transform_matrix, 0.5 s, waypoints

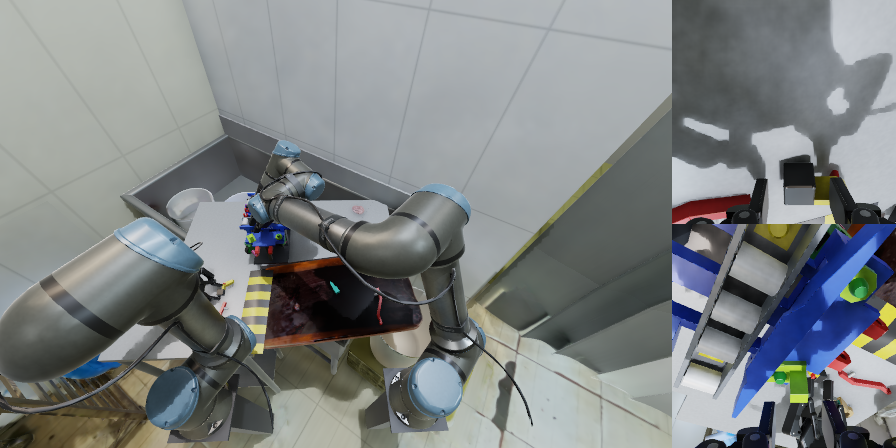R 505 200 216, -27 44 -86, -85 -52 0, 34. L 350 352 28, 19 -50 -84, 97 -1 23, 44. Camera -92 -51 951, 63 -4 -77, -4 -100 2
right matrix: 0.447 -0.854 -0.266 0.505 -0.730 -0.521 0.442 0.200 -0.516 -0.004 -0.856 0.216; gripper: 0.034
left matrix: 0.121 0.973 0.194 0.350 0.865 -0.008 -0.502 0.352 -0.487 0.229 -0.843 0.028; gripper: 0.044

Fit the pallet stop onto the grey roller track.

right matrix: 0.448 -0.853 -0.267 0.504 -0.730 -0.522 0.442 0.200 -0.516 -0.003 -0.857 0.216
left matrix: 0.121 0.974 0.194 0.351 0.865 -0.008 -0.503 0.350 -0.488 0.228 -0.843 0.026; gripper: 0.003
